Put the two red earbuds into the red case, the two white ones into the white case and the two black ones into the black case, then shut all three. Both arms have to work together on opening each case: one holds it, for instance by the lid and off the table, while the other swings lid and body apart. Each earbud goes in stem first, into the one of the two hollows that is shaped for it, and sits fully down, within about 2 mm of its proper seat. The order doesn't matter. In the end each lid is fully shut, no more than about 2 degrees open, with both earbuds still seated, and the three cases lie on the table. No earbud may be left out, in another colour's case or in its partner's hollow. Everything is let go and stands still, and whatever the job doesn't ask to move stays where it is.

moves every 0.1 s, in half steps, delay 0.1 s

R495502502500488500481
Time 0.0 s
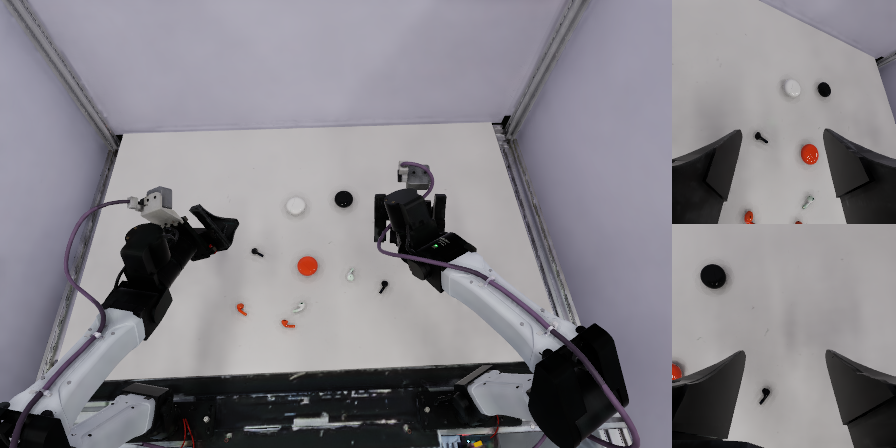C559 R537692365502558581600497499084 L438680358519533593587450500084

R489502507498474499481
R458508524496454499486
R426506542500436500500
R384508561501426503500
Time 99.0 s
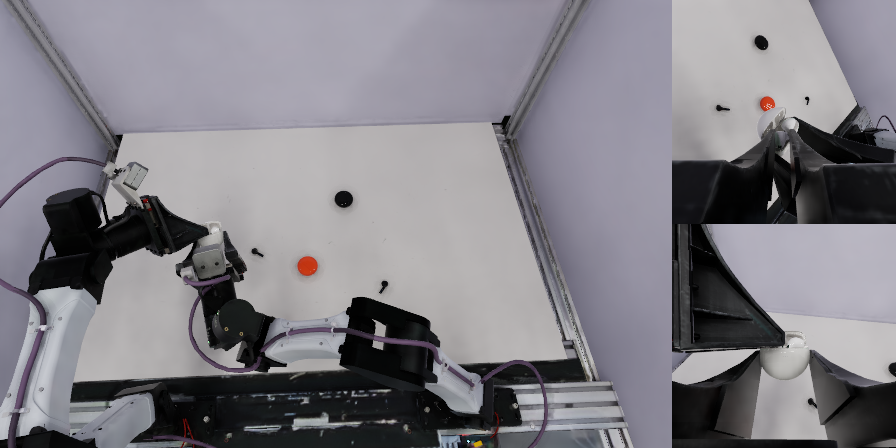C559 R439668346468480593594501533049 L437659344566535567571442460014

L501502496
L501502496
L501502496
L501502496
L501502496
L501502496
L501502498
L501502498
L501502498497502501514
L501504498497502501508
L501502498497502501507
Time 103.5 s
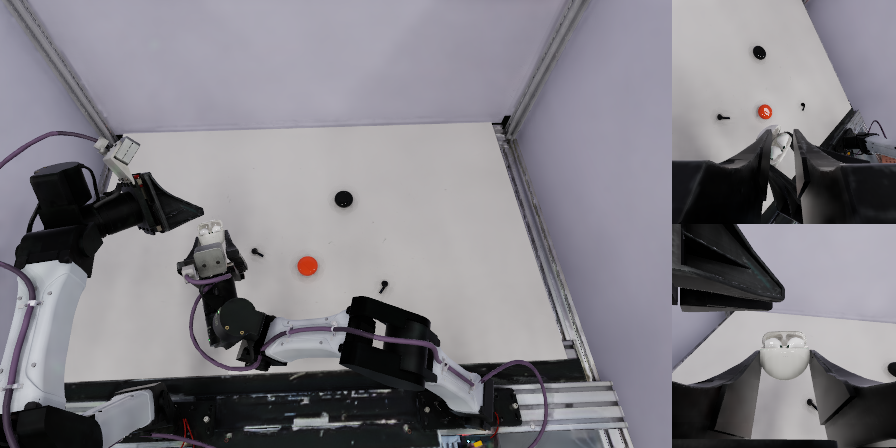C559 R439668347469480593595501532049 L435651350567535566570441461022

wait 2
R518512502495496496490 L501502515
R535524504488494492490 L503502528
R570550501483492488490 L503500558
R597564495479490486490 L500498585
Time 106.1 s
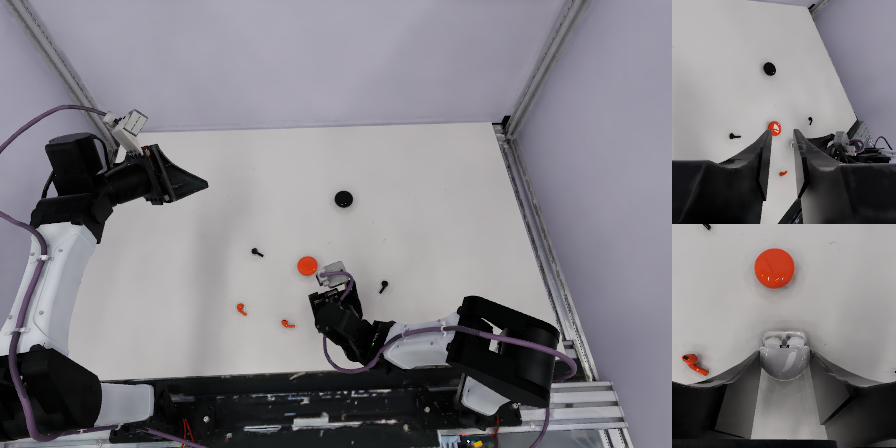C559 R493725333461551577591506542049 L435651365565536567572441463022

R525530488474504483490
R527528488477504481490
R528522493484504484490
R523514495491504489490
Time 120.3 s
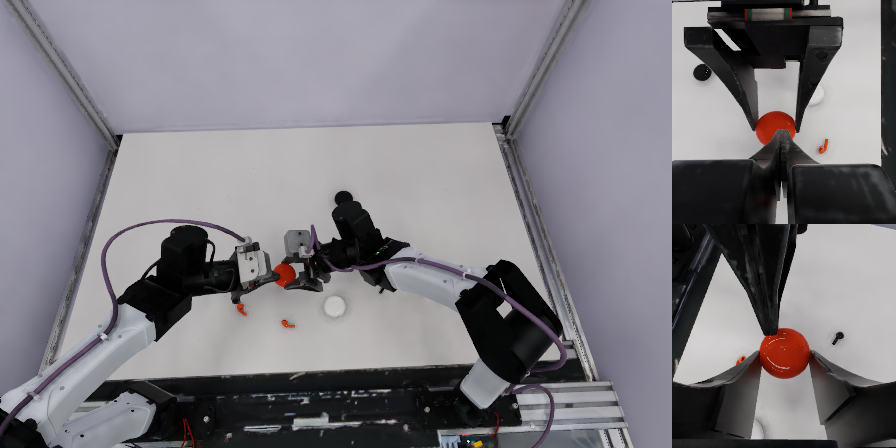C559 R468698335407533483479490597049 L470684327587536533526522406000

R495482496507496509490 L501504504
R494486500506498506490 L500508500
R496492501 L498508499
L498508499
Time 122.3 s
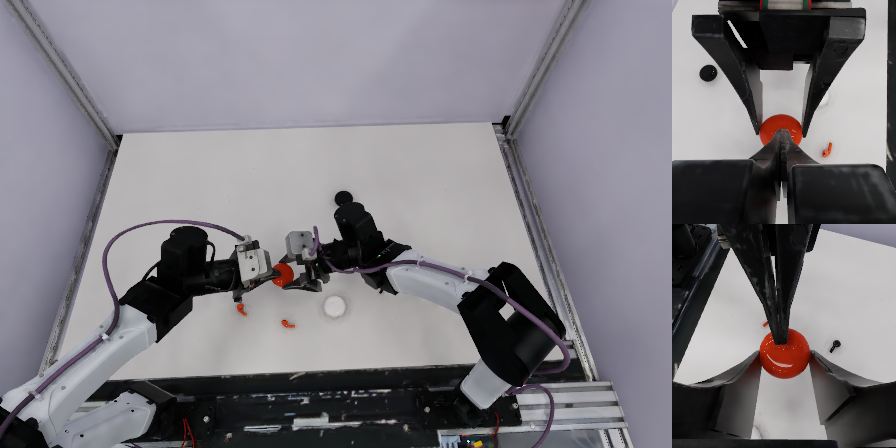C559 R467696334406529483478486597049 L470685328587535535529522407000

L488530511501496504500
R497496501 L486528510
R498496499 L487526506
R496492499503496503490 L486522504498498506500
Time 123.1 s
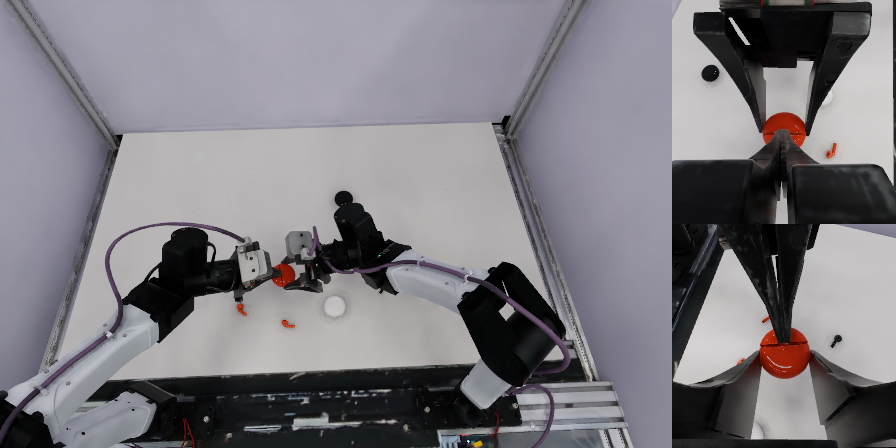C559 R468697335406531484479488597049 L470686329587534536529524407000

R496492499503496503490 L480518495494498506500
R496492499 L479518495494498506500
R497492497 L477520492494498506500
R496492499 L475522491494496506500
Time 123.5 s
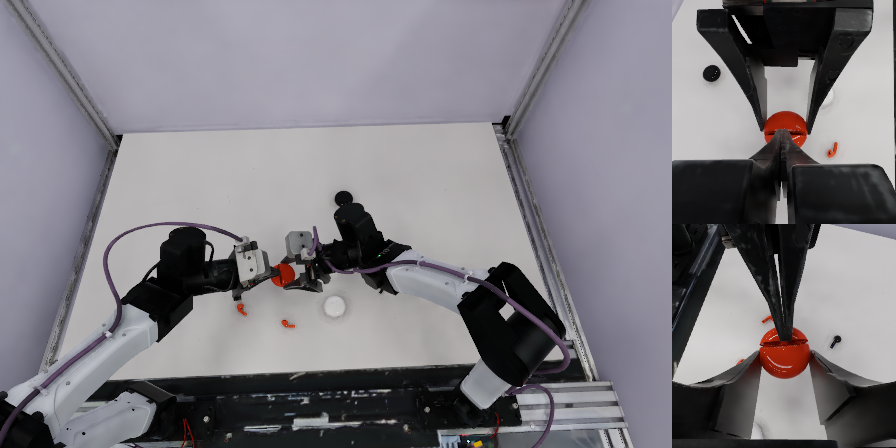C559 R467697335406531484479487597049 L469686329587534536529524407000

R496494499 L474526491493498508500
R497496501 L474530491493498508500
R497496501 L474534491491498507500
R497496501 L472530488492500506500
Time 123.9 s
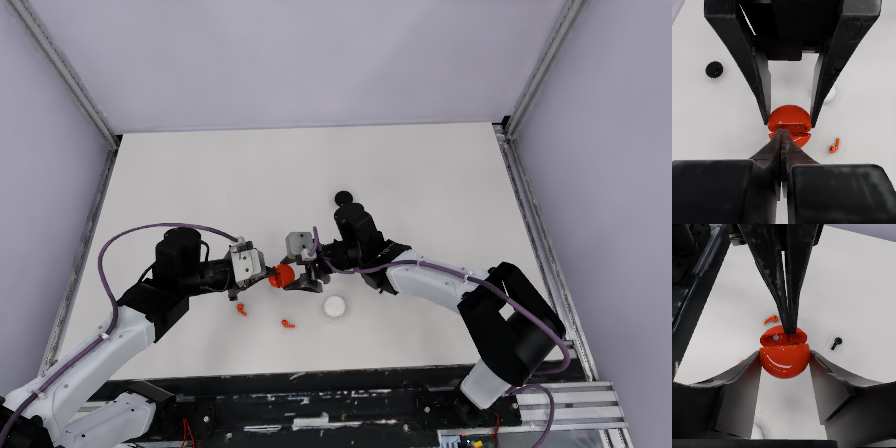C559 R467697334406530483478487597049 L467686329586534537530525408000

R497496501 L474526484494500506500
R497496501 L474518483494502504500
R498500506 L479508480497504503500
R500502506 L483506481496504501500
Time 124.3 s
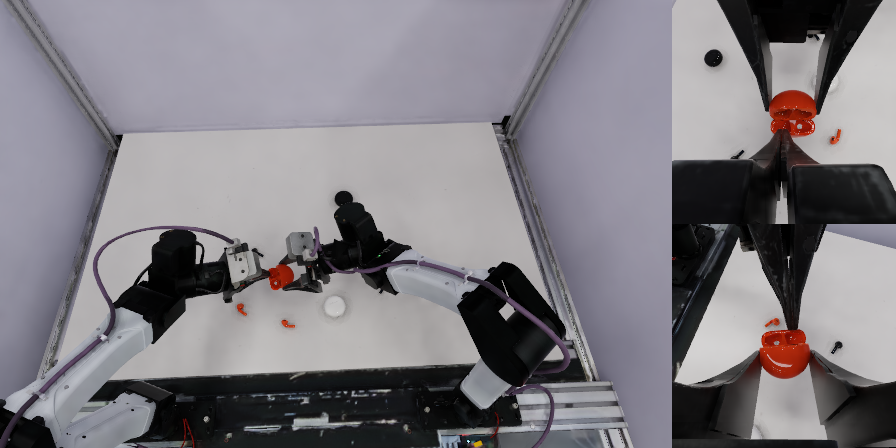C559 R467695333406529481476486596049 L464689329585536539532524408000

R501504509501506498490 L491506482496506501500
R503508510499506496490 L498504482496506499500
R504508508499506496490 L499502485496506499500
R504510508499506496490 L499500485496506499500
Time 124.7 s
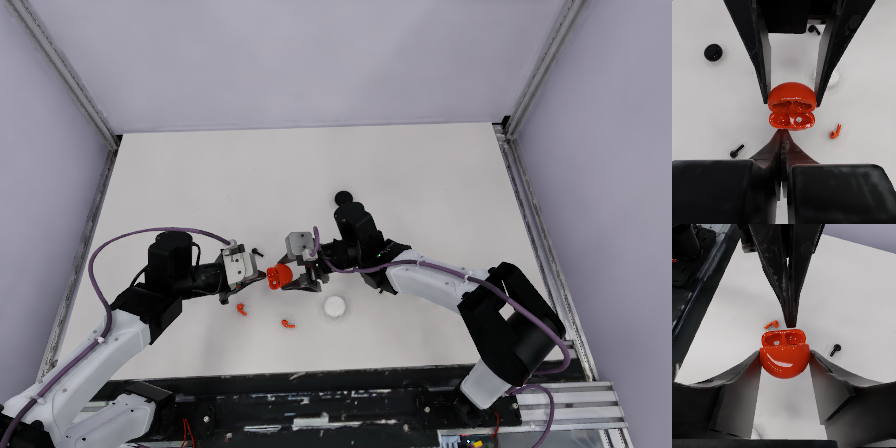C559 R466695333406528481476485596049 L462690329584537539532524408000

R502508507499506496490 L501498485498506499500
R502508505 L500498487498506499500
R504506501 L501496492
R503506499 L499498496
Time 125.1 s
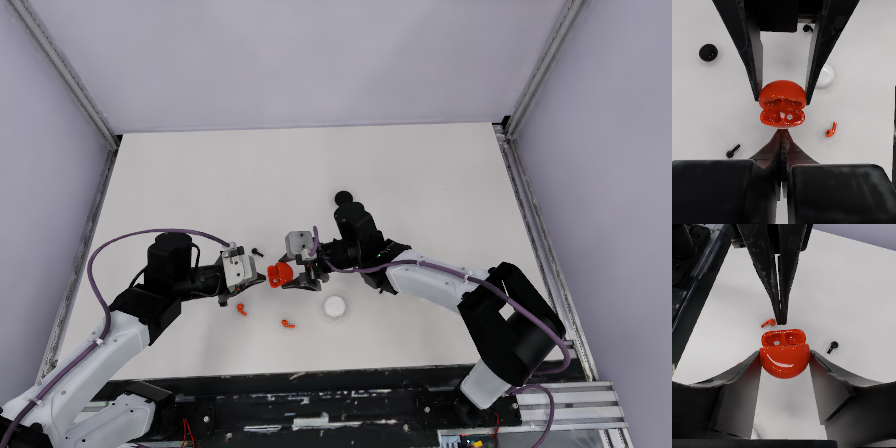C559 R467695335406529483478484596049 L462690327585538537530523407000

R503504497
R501504496 L501496503
R501504496 L501496504
L501496504
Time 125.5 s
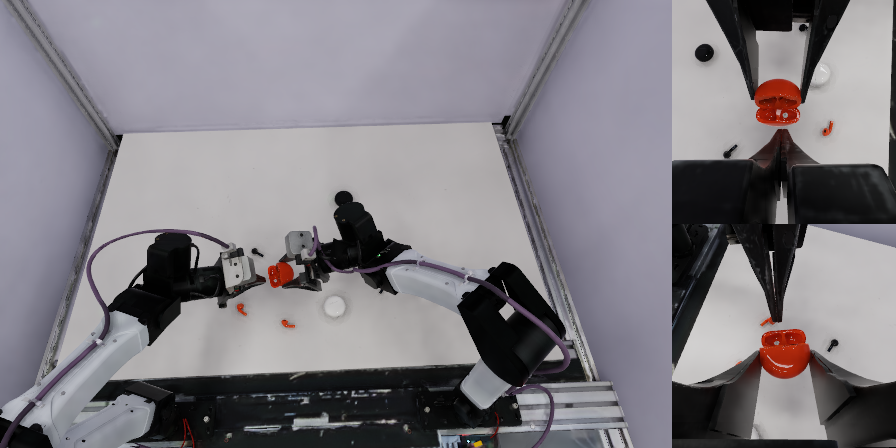C559 R467696335406530484479485597049 L462690327585538536529522407000

L501496504
L501496504
L501496504
L501496504
L501496504
L501496504
L501496504
L501496504
L501496504
L501496504
L501496503
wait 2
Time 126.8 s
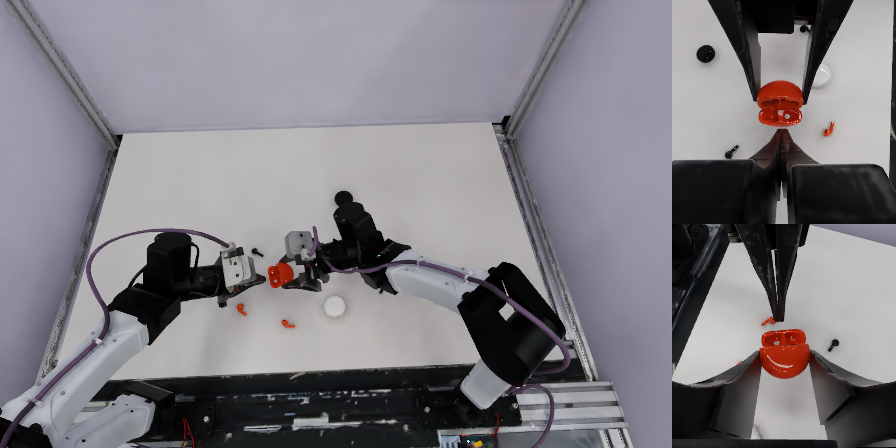C559 R467696335406530484478485597049 L462690327585538536529522407000

hold
R500490500494498511490 L489502501494488500535
R498480499489498519490 L477502498485476499535
R490432503481496538490 L459504496471456498530
R486392510472496552490 L441510492460440499500
R484364516469496559490 L431524486448430497500
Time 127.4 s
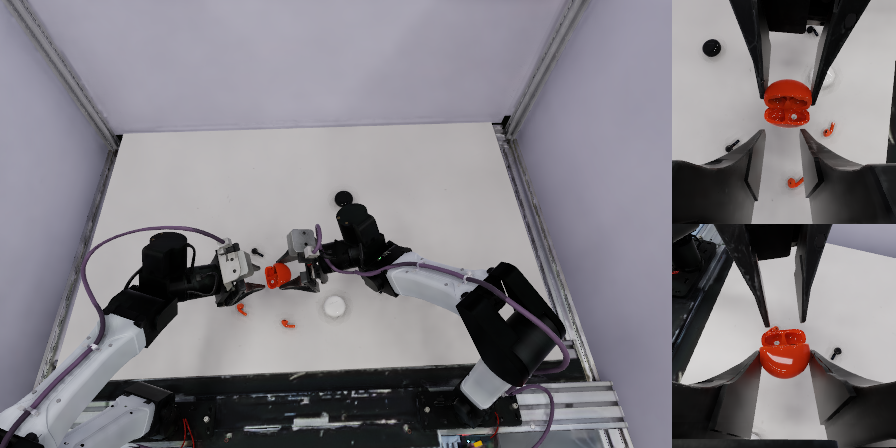C559 R465691333404521481478488597049 L460687328582538542538519409035

R485360518466496562490 L426538483441424499500
R490398511470494551490 L426552483435420499500
R495428509475496542490 L426558481433420498500
R499454508486498529490 L426558483433418498500
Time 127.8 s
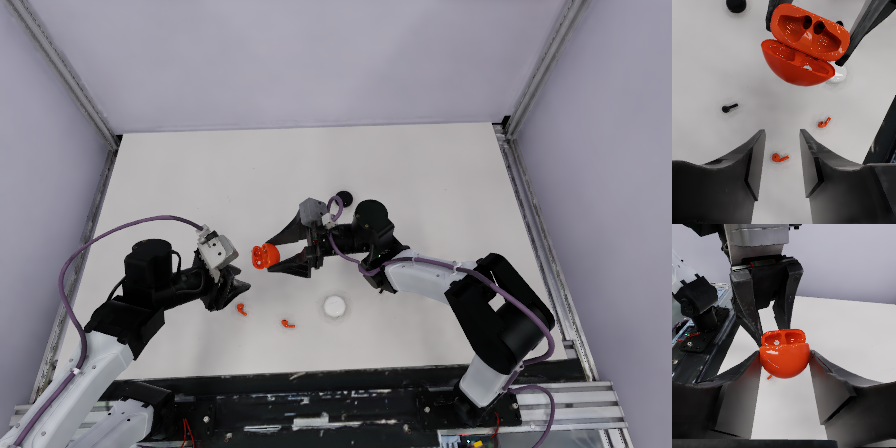C559 R462674335402492479479497598049 L453687328567546557565500424035

R505468510491500520490 L427554483437416497500
R504480512495502513490 L433548485441416499500
R503492516495504507490 L438542489443416499500
R502502520497506503490 L442540490445416500500
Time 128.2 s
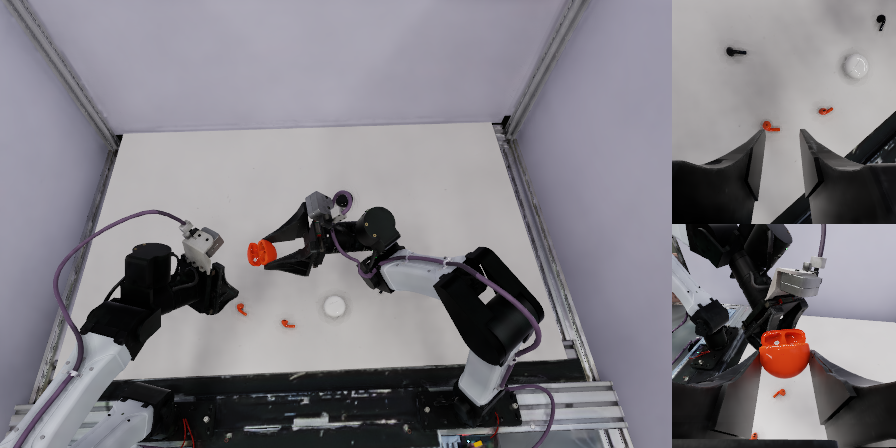C559 R462668334404482477477498597049 L445693328546563562587481454035

R502508520496506501490 L444544491445416500500
R502508520496506501490 L451552489443416499500
R501504515497504501490 L456552487443418499500
R500498513 L464548488445418500500
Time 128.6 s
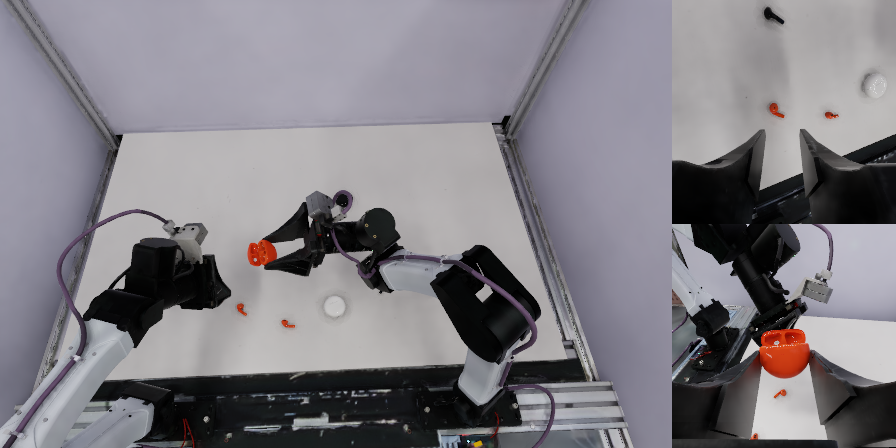C559 R462669334404482477477499597049 L440697330526578557596474493035

R499494508 L470544490447418501500
R498492506 L478542490448416503500
R499492504 L483542488448416503500
R497494503 L494544487447416505500
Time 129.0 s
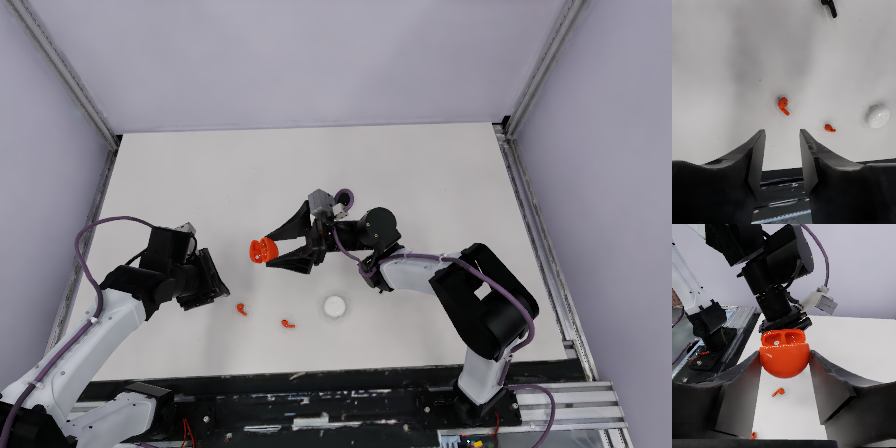C559 R462669336404481479478500598049 L437704332510591541591475534035

R497494501 L501544484447418505500
R497496501 L514542484447420505500
L519540483447420507500
L521534482453428507500
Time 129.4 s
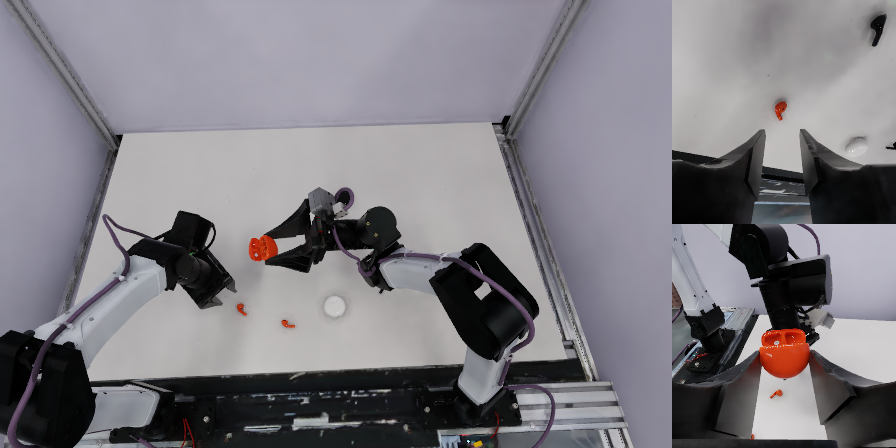C559 R462668336404481479479499598049 L438710335500598519572487568035

L518528479457438508500
L507528473470456508500
L498532470478472507500
L494526468485486507500
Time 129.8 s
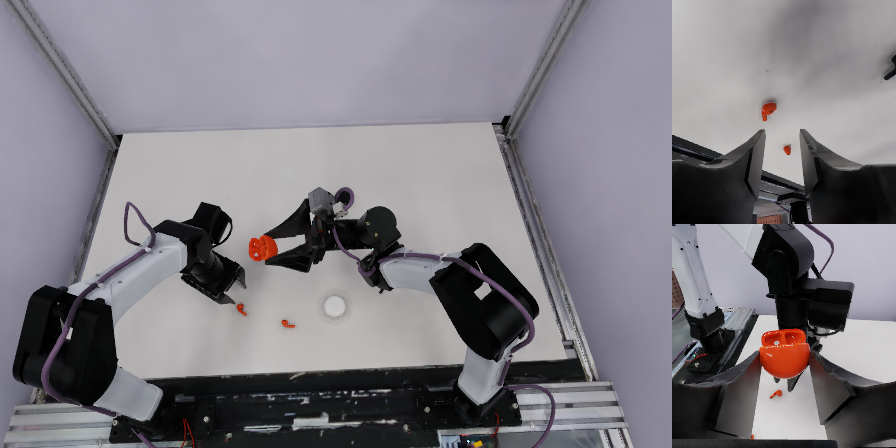C559 R462668336404481479479499598049 L441715338497600503551499586035

L492522468489492509500
L492520468489496509500
L490520467489498509500
L490518467489500509500
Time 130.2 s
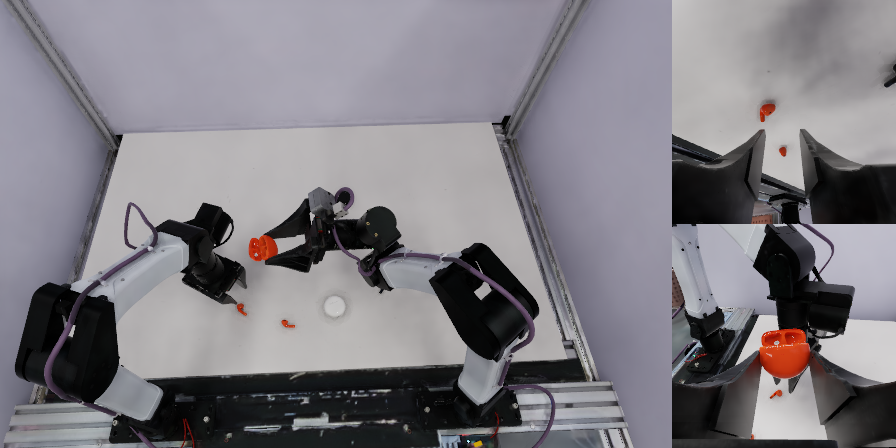C559 R462668336404481479479499598049 L441716338497600501547500588035

L490518467489500509500
L492518470489500507500
L490514475491500507500
L489508483494498506500
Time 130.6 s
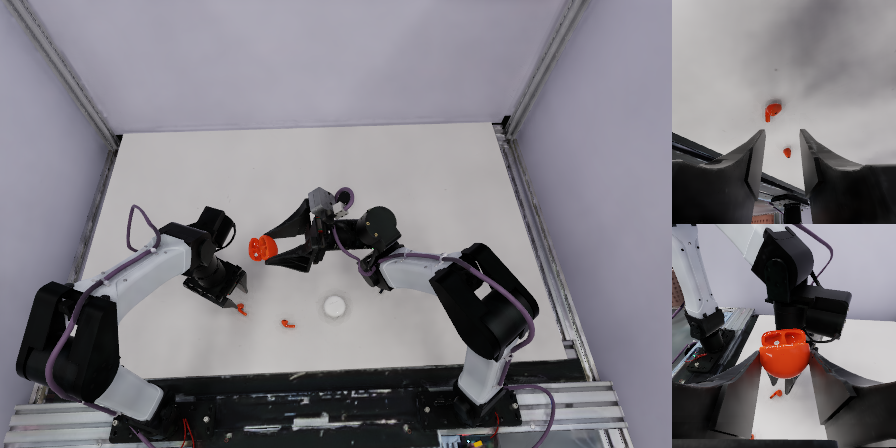C559 R462668336404481479479499598049 L442717335497600499548503588035

L492502493
L493500495
L497500497
hold
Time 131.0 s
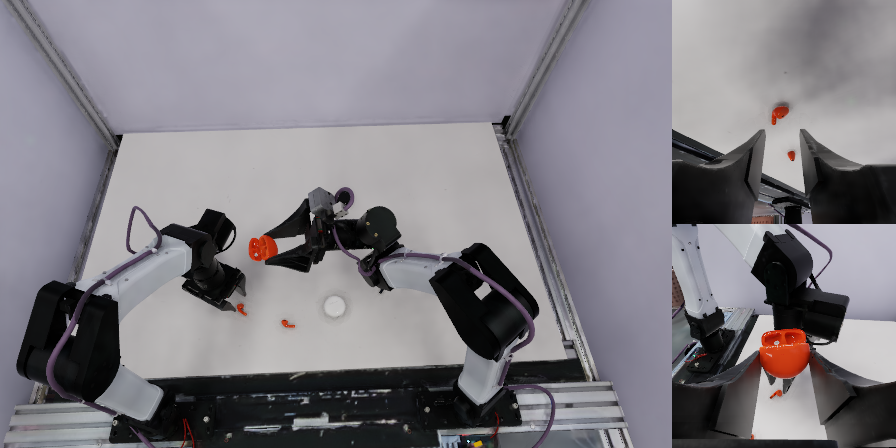C559 R462668336404481479479499598049 L441718334495600497547505588035

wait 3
L500512500500508500500
L500524500500512500500
L500528500500514500500
L501528504503512499500
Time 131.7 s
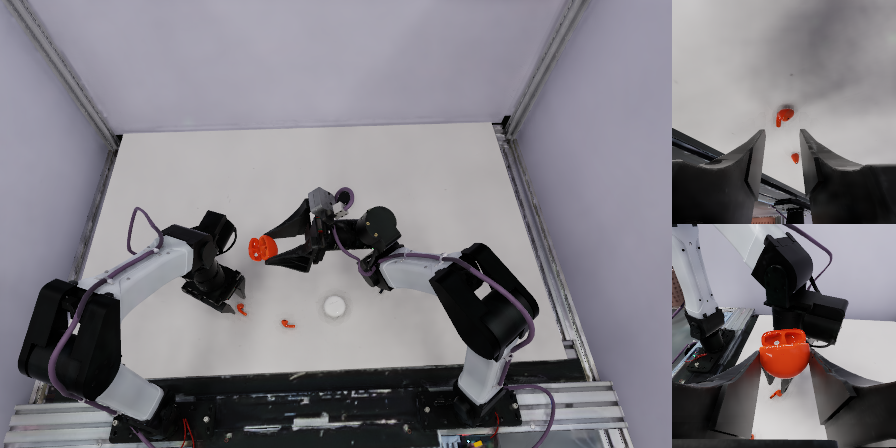C559 R462668336404481479479499598049 L440720333493600494548508588035

L504522512505510498500
L505520517508508496500
L505520517508506496500
L506516515508506496500
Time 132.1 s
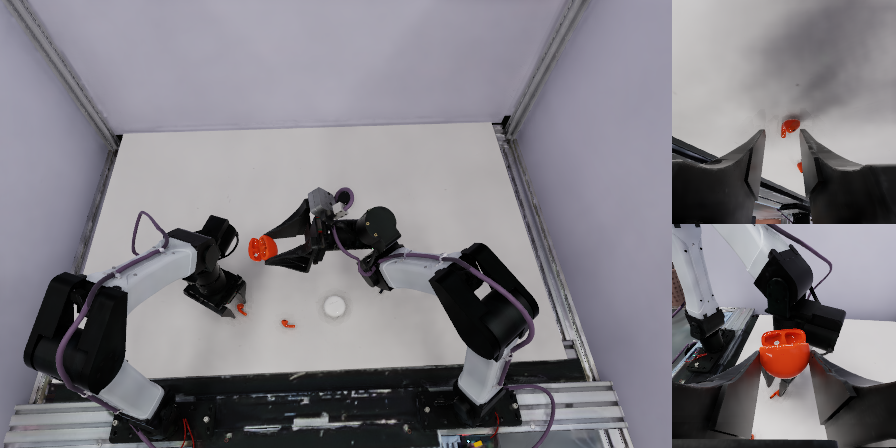C559 R462668336404481479479499598049 L440724332493600493550509586035

L506516515508506496500
L504518514507506498500
L504514512505504498500
L504508512505504498500
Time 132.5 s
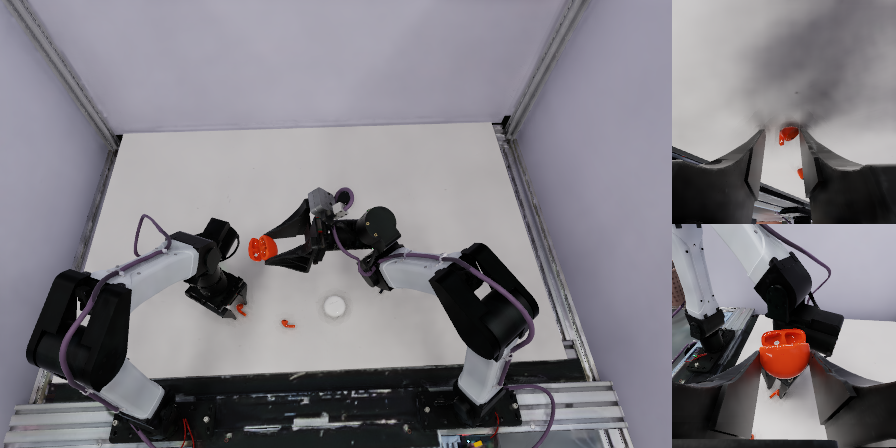C559 R462668336404481479479499598049 L440726332493600494550509586035

L506504515505504498500
L504504514505504498500
L506504515505504498500
L506504515505504498500
L504504512505504498500
L504504514507504498500
L504496520505504498500
L503486528505502498500
L505486529505502498500
L505486529507502498500
L504494525508504496500
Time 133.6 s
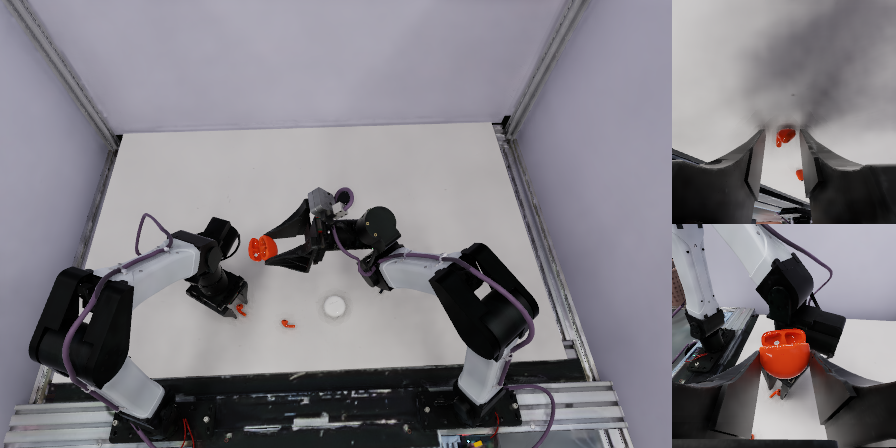C559 R462668336404481479479499598049 L440726333493600494551509586035

L502500520507502498500
L502500520507502498500
L502500518505502498500
L502500518505502498500
L502498520505502498500
L502498520505502498500
L502498520505502498500
L502498518505502498500
L505498517505502498500
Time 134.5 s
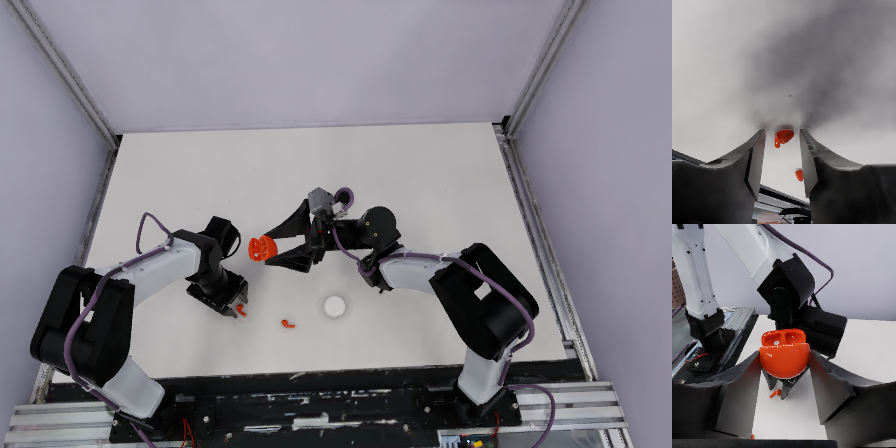C559 R462668336404481479479499598049 L440726333493600494551509585035

L503498516505500498500
L504498514505500498500
L502498511
L502498511
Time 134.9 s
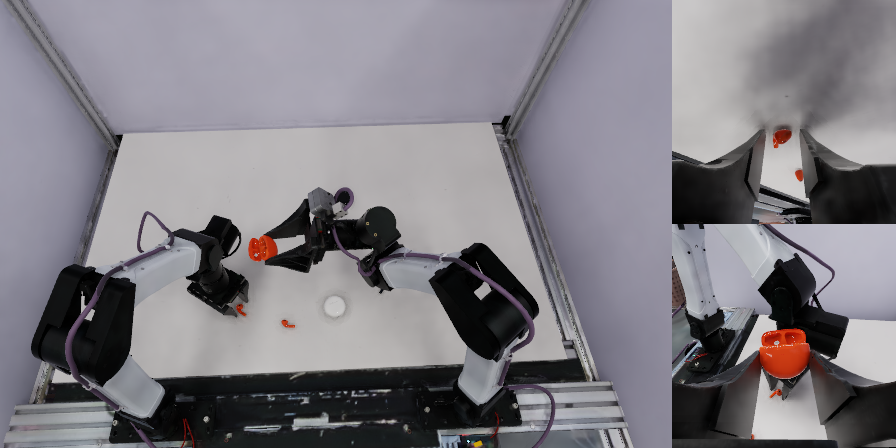C559 R462668336404481479479499598049 L441726334493600494552509585035

L503498510
L500498506
hold
hold
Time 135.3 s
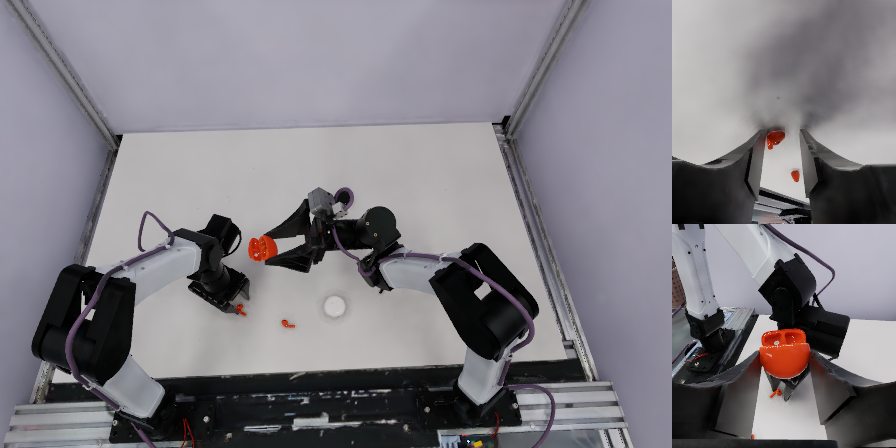C559 R462668336404481479479499598049 L441726335494600497553506585035

L499498496
L499498496
L499498496
L499498496
L499496496
L499496496498500499465
L499496496498500499465
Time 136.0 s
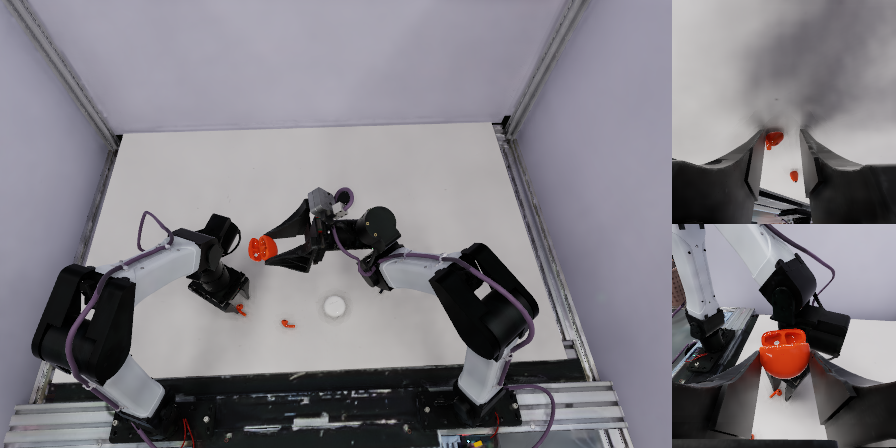C559 R462668336404481479479499598049 L441726336494600497552506585035

L499496496500500500477
L499496496500500500484
L499496496500500500484
L499498496500500500484
L501482498
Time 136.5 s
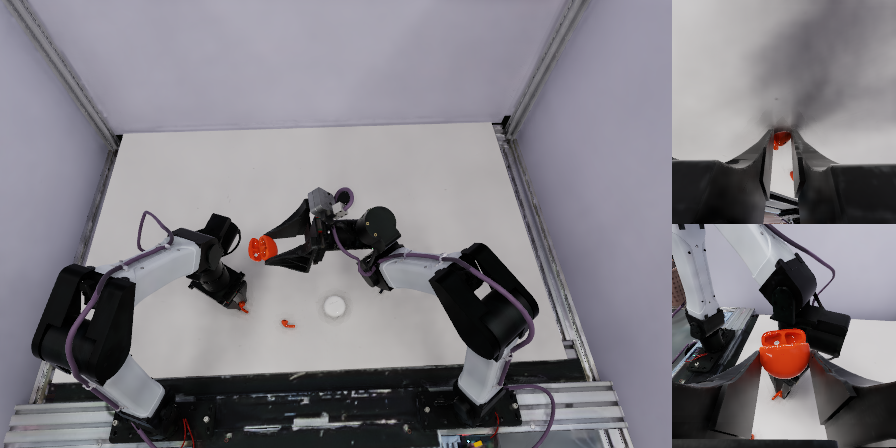C559 R462668336404481479479499598049 L441726336494600497552506585018

L501466498
L500436500
L501414503
L492424497507512498490
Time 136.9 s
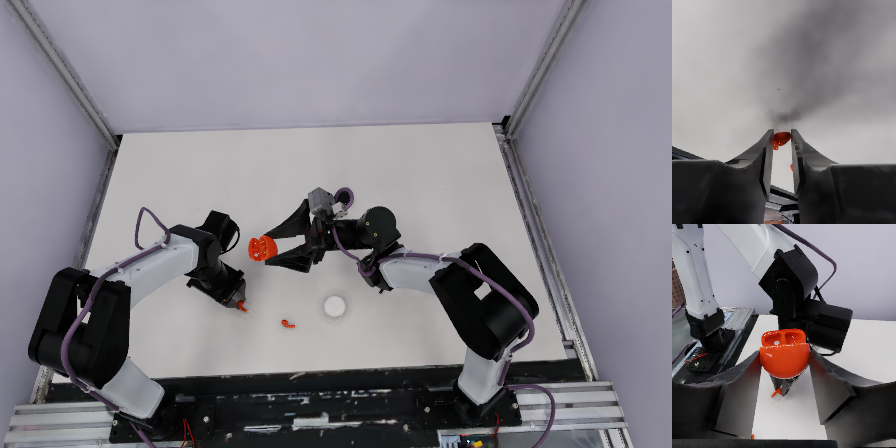C559 R462668336404481479479499598049 L441721336494600497552506585018

R503500499 L481444489511524499490
L465454479517542500490
L457452479525558500490
L459442477532570500490
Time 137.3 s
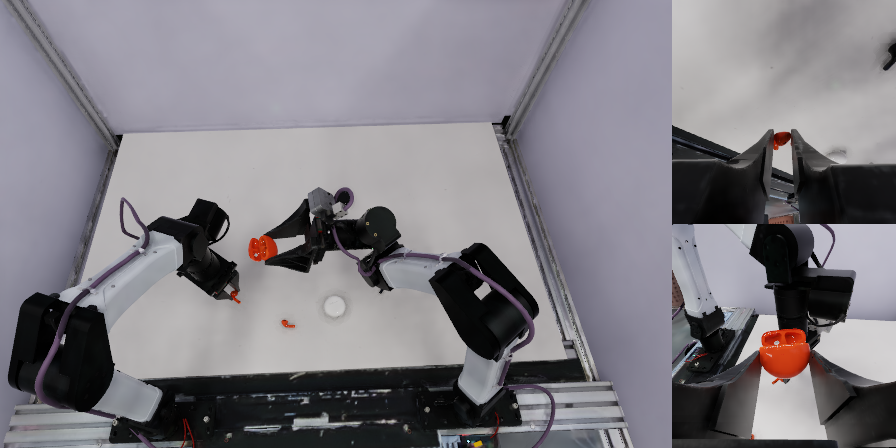C559 R462668336404481479479499598049 L439710336496600506560498580018

L467434480534578501490
L480428485535582502490
L488426485534584501490
L499416489534584501490
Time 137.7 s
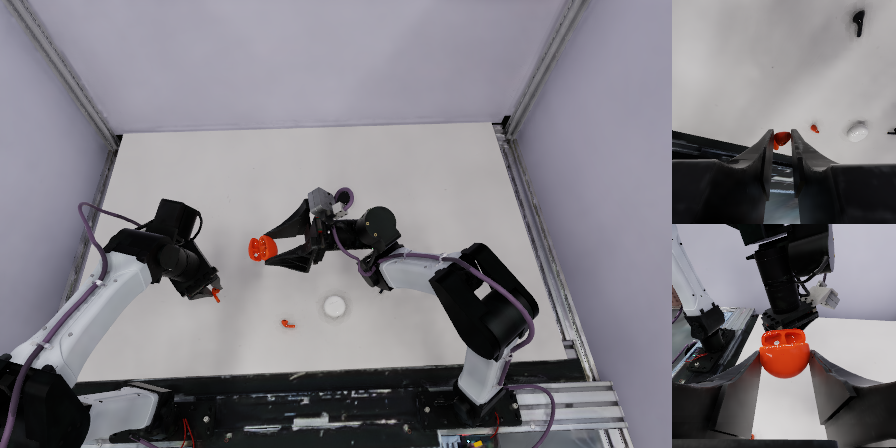C559 R462668336404481479479499598049 L435697333501597526582485555018

L507404498537584498490
L519392507539584497490
L527390507541584497490
L539392505539586497490
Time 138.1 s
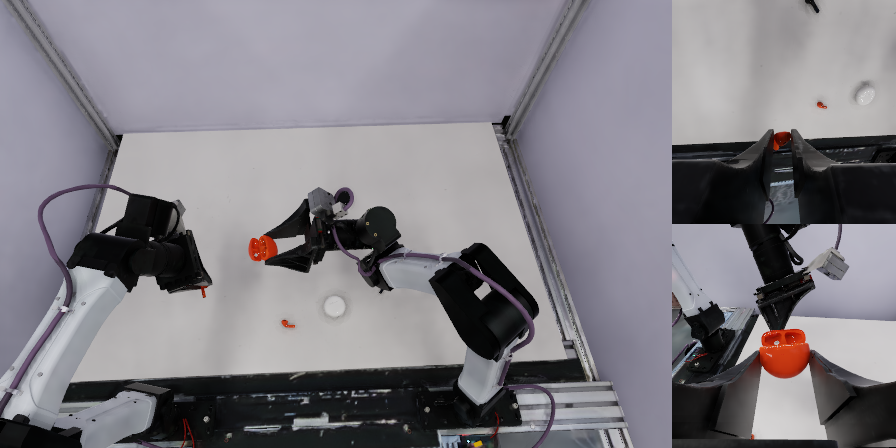C559 R462668336404481479479499598049 L435682331513591539596478518018

L545394505540586495490
L556398504540586495490
L561400506542586494490
L569406509542586495490
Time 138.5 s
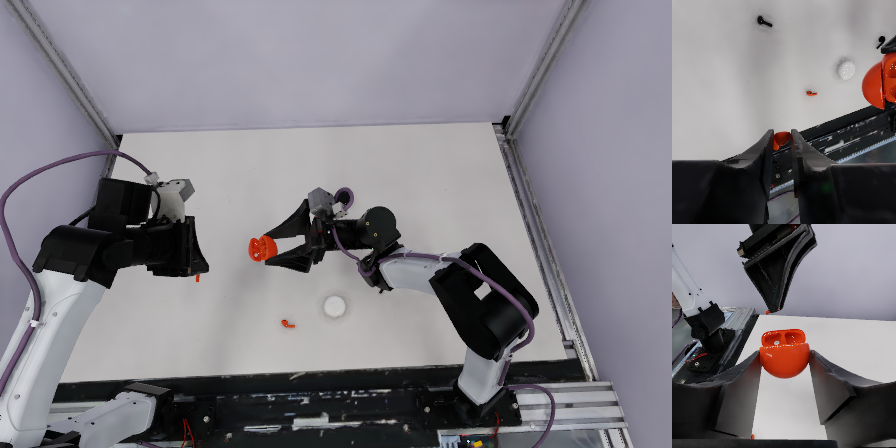C559 R462668336404481479479499598049 L440665330530582548595478479018

L576414512540588495490
L582424514540588495490
L586432515541588493490
L590444514541586491490
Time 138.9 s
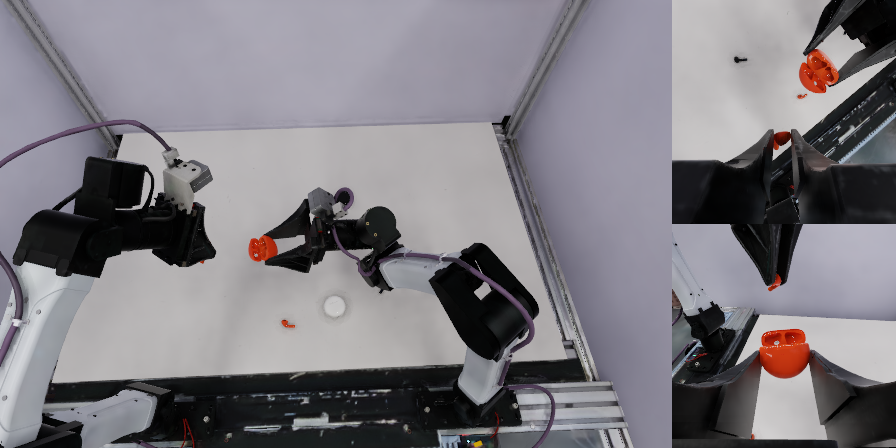C559 R462668336404481479479499598049 L447652330548573548580485443018

L597448514543588492490
L602464516544588490490
L605472520546588490490
L595486518542576489490
